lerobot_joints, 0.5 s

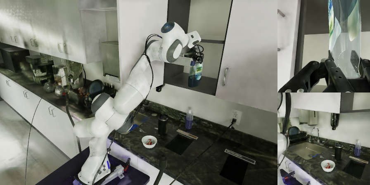R joints 56 -59 -51 -86 -55 110 -1, 433 -455 823, 79 -23 -57, 28 96 -1, 36. Camera -609 -746 1048, 76 52 -38, 57 -82 0
{"j1.pos": 56.0, "j2.pos": -59.1, "j3.pos": -51.0, "j4.pos": -85.6, "j5.pos": -55.1, "j6.pos": 110.1, "j7.pos": -0.8, "grip.pos": 41}

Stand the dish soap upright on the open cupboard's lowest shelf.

{"j1.pos": 68.4, "j2.pos": -56.7, "j3.pos": -59.6, "j4.pos": -75.9, "j5.pos": -56.3, "j6.pos": 113.2, "j7.pos": -0.4, "grip.pos": 0}
